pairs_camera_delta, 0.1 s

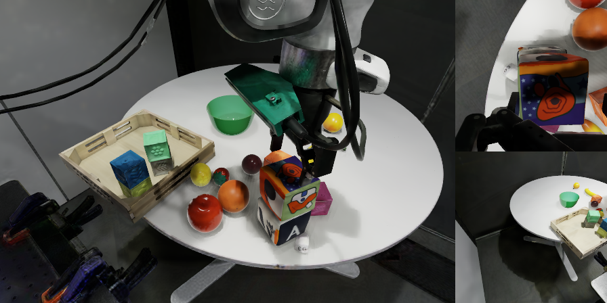R 108 26 455, -2 75 66, -39 -61 69, 88. Camera 487, -3 -76 -65

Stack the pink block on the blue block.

position x=+38 y=-41 z=-15 rotation rx=-2.7 ry=+3.0 rz=+7.6 grip=-10
